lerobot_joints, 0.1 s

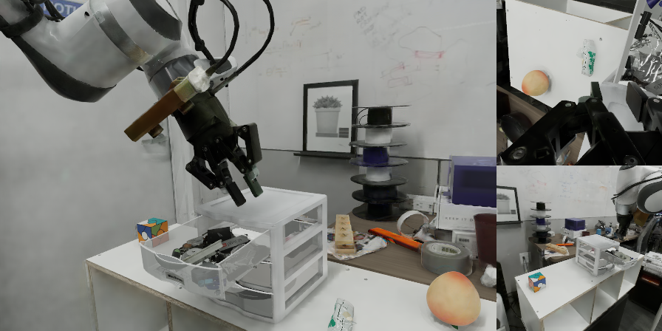R joints 5 10 -3 -121 -41 134 17, 602 -65 224, 17 -47 -87, -19 85 -50, 32. Camera 219 -393 357, 75 63 -18, 64 -77 -5
{"j1.pos": 4.6, "j2.pos": 10.3, "j3.pos": -2.6, "j4.pos": -121.2, "j5.pos": -41.5, "j6.pos": 134.2, "j7.pos": 17.0, "grip.pos": 37}

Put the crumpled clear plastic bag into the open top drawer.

{"j1.pos": -5.0, "j2.pos": 19.1, "j3.pos": -2.0, "j4.pos": -107.3, "j5.pos": -20.3, "j6.pos": 133.3, "j7.pos": -9.7, "grip.pos": 36}
